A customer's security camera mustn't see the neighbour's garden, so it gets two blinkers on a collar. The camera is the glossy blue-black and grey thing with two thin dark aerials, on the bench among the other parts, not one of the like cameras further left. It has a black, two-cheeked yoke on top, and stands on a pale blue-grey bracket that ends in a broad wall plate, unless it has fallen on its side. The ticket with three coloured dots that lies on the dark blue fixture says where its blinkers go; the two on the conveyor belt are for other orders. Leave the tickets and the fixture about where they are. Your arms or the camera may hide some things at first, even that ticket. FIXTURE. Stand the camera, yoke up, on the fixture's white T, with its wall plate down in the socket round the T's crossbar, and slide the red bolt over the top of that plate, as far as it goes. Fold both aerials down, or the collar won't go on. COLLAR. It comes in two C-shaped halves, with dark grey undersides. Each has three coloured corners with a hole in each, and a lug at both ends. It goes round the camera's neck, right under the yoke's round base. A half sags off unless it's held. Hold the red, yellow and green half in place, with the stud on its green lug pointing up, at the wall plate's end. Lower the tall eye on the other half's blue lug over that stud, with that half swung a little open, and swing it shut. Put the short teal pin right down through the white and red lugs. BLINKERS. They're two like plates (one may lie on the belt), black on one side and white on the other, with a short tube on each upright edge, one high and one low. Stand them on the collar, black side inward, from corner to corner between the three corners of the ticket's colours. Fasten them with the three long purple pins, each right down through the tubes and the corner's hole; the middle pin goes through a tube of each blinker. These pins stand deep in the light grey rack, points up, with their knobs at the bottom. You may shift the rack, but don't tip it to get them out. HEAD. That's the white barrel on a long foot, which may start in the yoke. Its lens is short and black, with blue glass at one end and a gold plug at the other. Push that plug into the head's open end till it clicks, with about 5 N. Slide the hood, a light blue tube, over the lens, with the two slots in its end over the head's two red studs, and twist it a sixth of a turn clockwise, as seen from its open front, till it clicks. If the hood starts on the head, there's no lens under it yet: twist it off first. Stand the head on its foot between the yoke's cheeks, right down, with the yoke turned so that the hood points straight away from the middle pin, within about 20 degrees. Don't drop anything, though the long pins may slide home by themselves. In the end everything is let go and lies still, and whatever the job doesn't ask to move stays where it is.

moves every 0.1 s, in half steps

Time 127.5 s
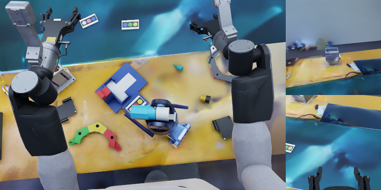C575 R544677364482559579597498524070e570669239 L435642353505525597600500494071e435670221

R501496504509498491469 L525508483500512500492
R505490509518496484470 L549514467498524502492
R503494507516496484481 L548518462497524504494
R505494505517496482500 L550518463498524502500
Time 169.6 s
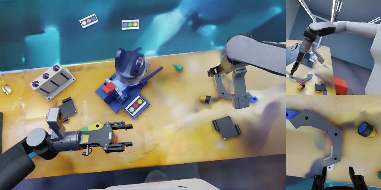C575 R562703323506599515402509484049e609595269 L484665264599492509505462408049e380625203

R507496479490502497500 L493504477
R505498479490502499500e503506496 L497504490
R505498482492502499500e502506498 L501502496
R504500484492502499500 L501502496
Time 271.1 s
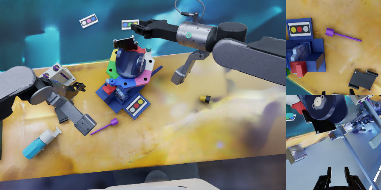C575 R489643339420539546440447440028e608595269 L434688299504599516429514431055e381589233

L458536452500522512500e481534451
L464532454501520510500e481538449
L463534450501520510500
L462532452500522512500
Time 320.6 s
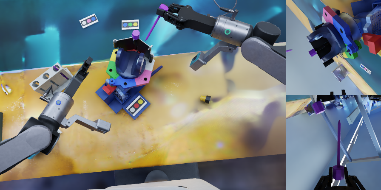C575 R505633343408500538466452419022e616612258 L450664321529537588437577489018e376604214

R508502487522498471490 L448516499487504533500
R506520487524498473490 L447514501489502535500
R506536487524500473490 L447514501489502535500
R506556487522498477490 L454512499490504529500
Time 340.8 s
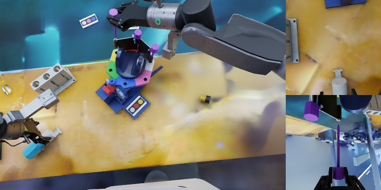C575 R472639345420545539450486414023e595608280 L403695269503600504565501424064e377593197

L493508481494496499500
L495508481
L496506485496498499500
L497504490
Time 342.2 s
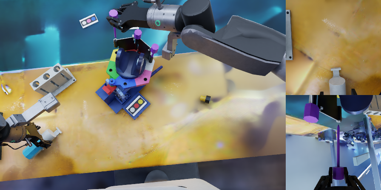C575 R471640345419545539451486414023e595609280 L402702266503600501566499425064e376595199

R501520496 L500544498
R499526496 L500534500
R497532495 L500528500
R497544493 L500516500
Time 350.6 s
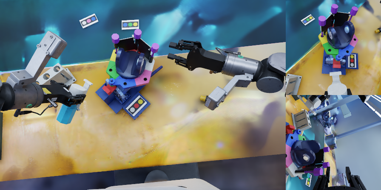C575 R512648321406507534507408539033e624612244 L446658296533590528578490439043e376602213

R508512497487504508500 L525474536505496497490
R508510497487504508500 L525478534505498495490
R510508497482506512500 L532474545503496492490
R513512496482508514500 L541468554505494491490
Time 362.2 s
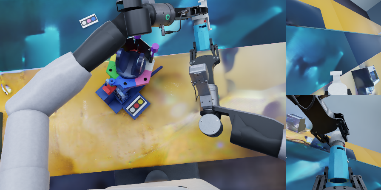C575 R540668336498503600594466503042e613638245 L537658357570559541570433476042e433624275

R513538451493502503490
R516558460482504510490
R516570474475504517490
R510554483480504513490e503514468
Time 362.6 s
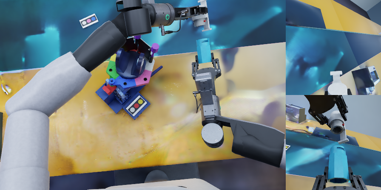C575 R543679330500515599596474504042e614640240 L537658357570559541571433476042e433624275

R514552488480506513490e501516464
R517568482473508518490
R512554486480504513490
R512548490482504512490
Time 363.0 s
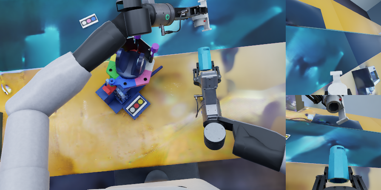C575 R546689327502529596599483503042e614641236 L537658357570559541571433476042e433624275

R516554490480506515490
R514548490482506514490e501506478
R509526493491502507490e501508480
R507526493491502507490
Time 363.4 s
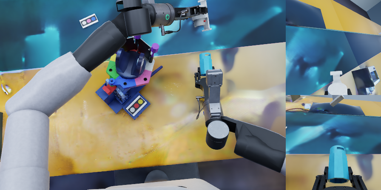C575 R548699325502541591600493501042e614642233 L537658357570559541571433476042e433624275

R507528493489502506490
R507524495491502507490
R505518497493502505490
R505516497493502503490
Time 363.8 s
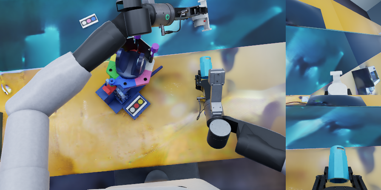C575 R550704325502547588600497500042e614642233 L537658357570559541571433476042e433624275

R505514497493502505490
R503514496495502505490
R505514497495502503490
R503514496495500503490
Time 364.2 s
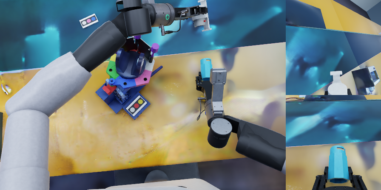C575 R550707324502550586600499499042e614642232 L537658357570559541571433476042e433624275

R500506498
hold
hold
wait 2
R500508500
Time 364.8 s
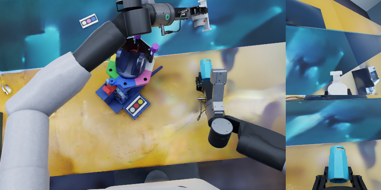C575 R551707324501551586600500499042e615642232 L537658357570559541571433476042e433624275

R500514500
R500516500
R498516498
R496510497
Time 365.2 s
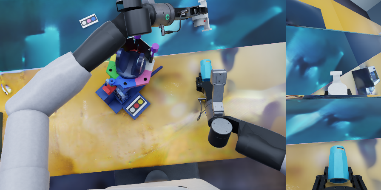C575 R551710324501550586600500499042e614642232 L537658357570559541571433476042e433624275

R496512497
R496514499
R498510498
R496504497
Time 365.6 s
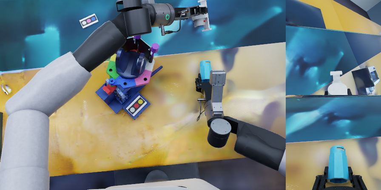C575 R551712324501551586600500499042e613643232 L537658357570559541571433476042e433624275

hold
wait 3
R498502500500502500514
R500500500500502500514
R500500500500500500512
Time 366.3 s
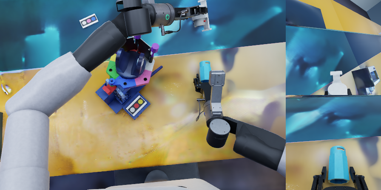C575 R551712324501551586600500498053e613644232 L537658357570559541571433476042e433624275

hold
hold
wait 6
R499486476 L503498496505488495490
R499472451 L505496495508476489490
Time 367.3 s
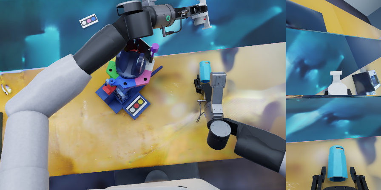C575 R551710321502550586600500498054e615641231 L536658358568556548571432479042e432626274

R498468443500488500500 L508500483508476489490
R501468450500478500500 L507498483510474489490
R511474465498470500500 L508498485510474489490
R514480476498464500500 L508500483508476489490
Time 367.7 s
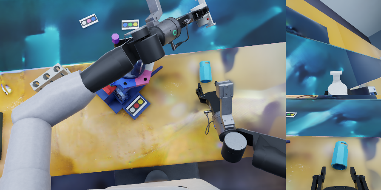C575 R551704313486550585599501516054e622629229 L537656357560547565569428488042e431633270

R521482483500464498500 L511500481508476489490
R521486483500464498500 L511500481508474489490
R521490483500464498500 L510504483503486494490
R522494485499466496500 L510506489
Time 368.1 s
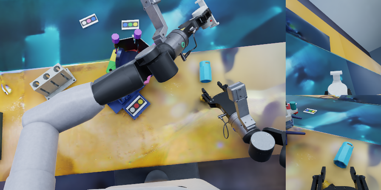C575 R553701309463550578591502542054e627612228 L538656354553541574566425494042e434638268

R524498485499466496500
R522496487500464498500
R524500489500464498500
R522502491502466498500
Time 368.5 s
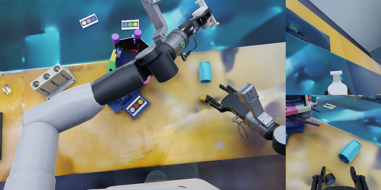C575 R555701304443551565576502565054e628604228 L538656354553541574566425494042e434638268

R521506493502466498500
R519510493500464498500
R521510495502464498500
R519512495502466500500
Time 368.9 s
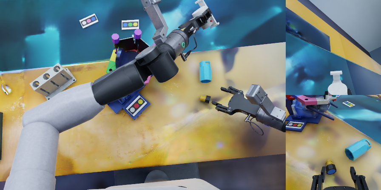C575 R558703301428551547555502583054e628604229 L538656354553541574566425494042e434638268

R517516494502468500500
R512516498502474500500
R510514501502480500500
R506510501502482500500
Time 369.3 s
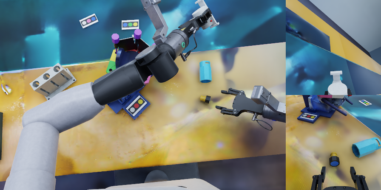C575 R561706298420551532538502592054e628610230 L538656354553541574566425494042e434638268

R506508501502484500500
R506508501502486502500
R506510501502486502500
R504508501502488500500 Le495490505
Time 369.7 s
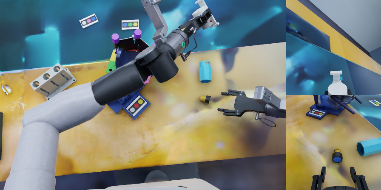C575 R562708297417550523528502596054e627615231 L538657354553541574566425495042e434638268

R501502504502494500500 Le495490505
R499498506 L498496502
R497498504
R497498504
hold
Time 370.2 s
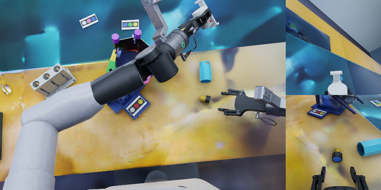C575 R562708297416550522526502597054e626616231 L538657354553541574566425494042e433637269

hold
hold
hold
R483510506498500500493
R469518508498500500493
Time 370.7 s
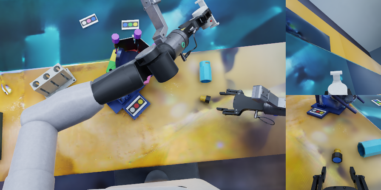C575 R560710298416551521526502597051e626617231 L538656354553541574566425494042e433637269

R466516509
R473512508
R477510507
R481510505
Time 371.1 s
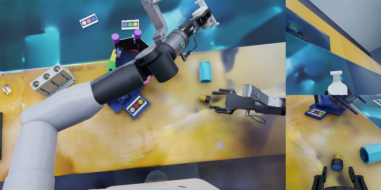C575 R555712300416550521526502597048e625621232 L538656354553541574566425494042e433637269

R485508504
R492506501
R492506501
R490508501
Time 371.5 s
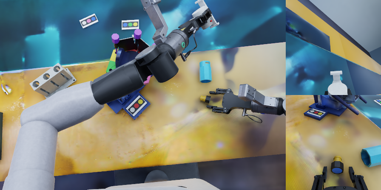C575 R553713300416550521526502597048e624623233 L538656354553541574566425494042e433637269

R488508502
R490508503
R496504501
hold
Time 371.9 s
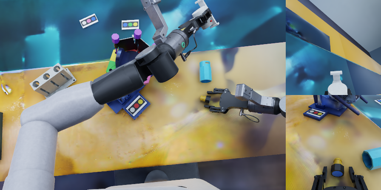C575 R551714301416550521526502597048e623624233 L538656354553541574566425494042e433637269

hold
hold
R500502498500502500460
R500502500500502500460
R501500496500500500465
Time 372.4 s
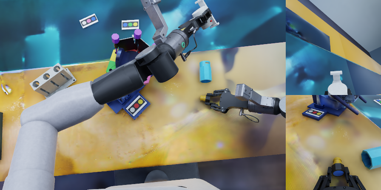C575 R551715301416550522527502596028e623624233 L538656354553541574566425494042e433637269

R501500496500500500473
R498500498500500500473
R498500500500500500473
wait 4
R499472508501504504490 L495506507501498504490
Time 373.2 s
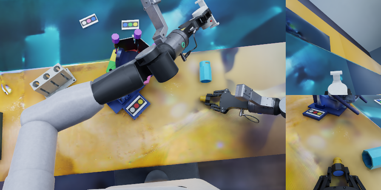C575 R551714301416549523527502596028e624623233 L538657354553541575566425494042e433637269

R500442516503506507490 L488512514503498508490
R502438516505506505490 L486514516503496510490
R501446533509512509490 L493508509501498506490
R499450548512518516490
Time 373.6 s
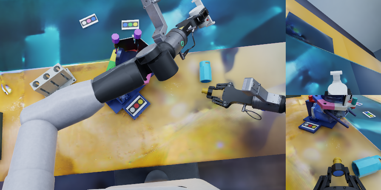C575 R551703305415544529533500594028e626618232 L536658357550542576570428494042e434636270

R498462542510516514490
R498462542510518514490
R497454550514520516490
R496462542510516514490
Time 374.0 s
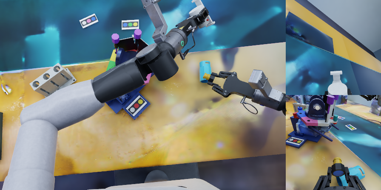C575 R551694316417531546547496588028e625619232 L536658357550542576570429494042e434636270

R494462542510516516490
R495454552514520518490
R496462542512516516490
R494460542510516516490
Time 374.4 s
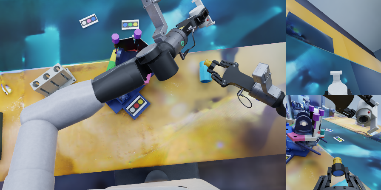C575 R550687324420519557557496582028e625621232 L536658357550542576570429494042e434636270

R497454552512520518490
R496458544512516516490
R494460542512516514490
R497458546512518514490
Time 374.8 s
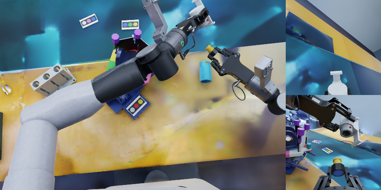C575 R550678335428505569569497572028e623625232 L536658357550542576570429494042e434636270

R494460542510514514490
R496472528507508509490
R493476523505506507490e492518499 Le497490506
R491478521503504505490e492516499 Le497490506
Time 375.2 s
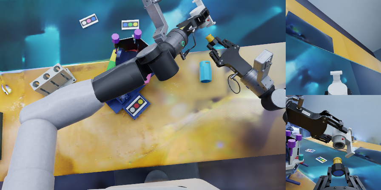C575 R549673340432497574574498568028e622629233 L536658357550542576570428494042e434635270

R490484517
R492486515
R492486513502502500490
R492484513
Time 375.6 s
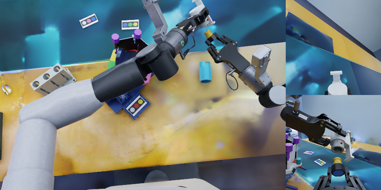C575 R547671343433497574574498567028e621630233 L536658357550542576570429494042e433635270

R490486511502502502490
R492484513
R493488509
R497490508
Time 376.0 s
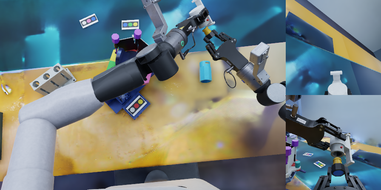C575 R546669344434496575575498566028e621630234 L536658357550542576570429494042e433634270

R499494504
R500496502
R500496502
R502496502
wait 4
R495498503507504509490
